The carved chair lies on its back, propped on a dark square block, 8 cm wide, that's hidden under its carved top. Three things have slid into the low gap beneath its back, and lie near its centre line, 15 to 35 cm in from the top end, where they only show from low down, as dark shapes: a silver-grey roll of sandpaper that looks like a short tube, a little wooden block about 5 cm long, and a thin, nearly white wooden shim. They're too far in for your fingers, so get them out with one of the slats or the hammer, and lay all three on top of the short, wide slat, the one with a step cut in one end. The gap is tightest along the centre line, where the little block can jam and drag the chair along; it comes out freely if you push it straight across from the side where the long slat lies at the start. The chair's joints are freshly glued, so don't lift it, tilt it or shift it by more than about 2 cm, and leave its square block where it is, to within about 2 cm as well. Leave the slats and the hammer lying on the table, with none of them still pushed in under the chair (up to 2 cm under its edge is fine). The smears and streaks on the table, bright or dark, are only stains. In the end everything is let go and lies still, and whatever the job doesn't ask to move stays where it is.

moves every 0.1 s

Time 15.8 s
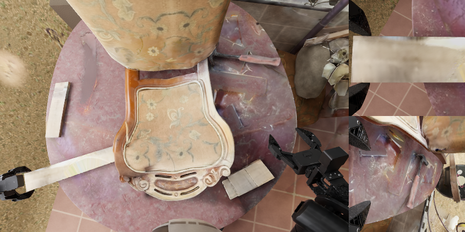C579 R587679273481560578597498524092e572668155 L321724217506600503529501404083e368601185

L508501500
L506501500
L506500500
L507500500
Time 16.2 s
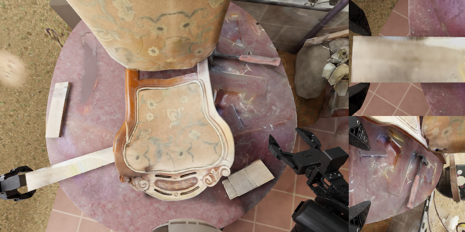C579 R587679273481560578597498524092e572668155 L323724217506600503529501404083e368599185

L508501500
L506501499
L506501499
L507501499
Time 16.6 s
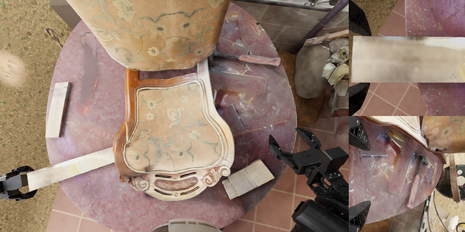C579 R587679273481560578597498524092e572668155 L324724218505600503529501404083e368597185

L509501500
L507500500
L506500500
L507501499
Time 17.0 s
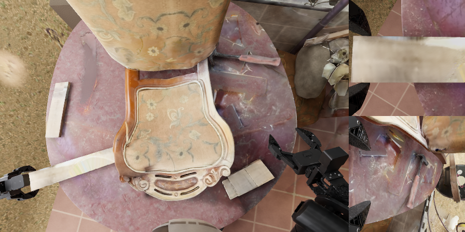C579 R587679273481560578597498524092e572668155 L326724218505600503529501404083e368595186

L508501499
L506501499
L506501500
L507501500
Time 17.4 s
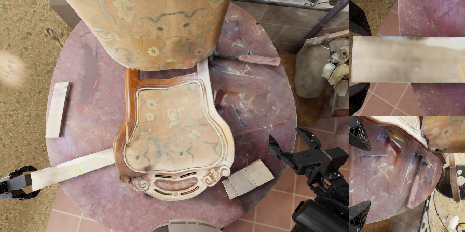C579 R587679273481560578597498524092e572668155 L328724218505600503529501404083e368593186

L509500500
L506500499
L506501499
L507501500
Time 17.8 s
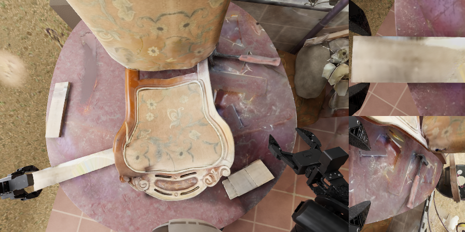C579 R587679273481560578597498524092e572668155 L330724218505600503529501404083e369592186

L509501500
L507500500
L507500499
L507501500
